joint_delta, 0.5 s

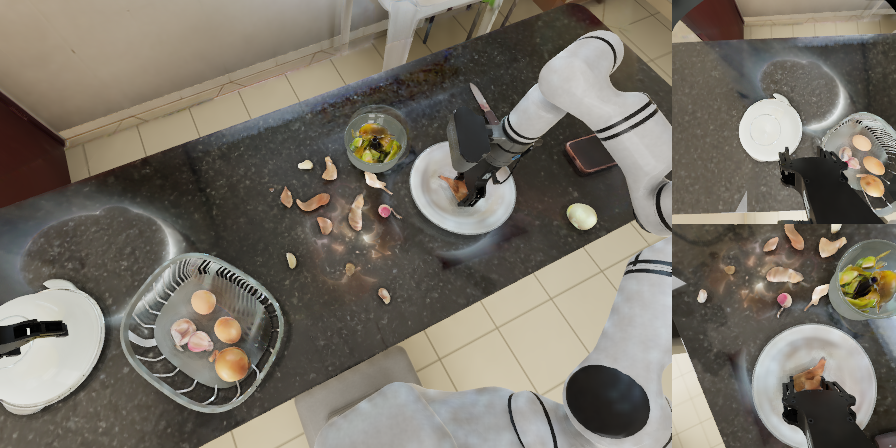R joints 46 51 -104 -69 -88 -104 129, 349 -365 28, 2 7 -100, 92 -40 -1, 52. L joints -76 -41 127 42 83 111 -178, 376 403 143, 8 4 -100, -3 -100 -4, 61. Camera 180 11 645, 32 -15 -93, -43 -90 0

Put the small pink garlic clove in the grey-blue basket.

R504502496499496500504510 L500500500500500500500501
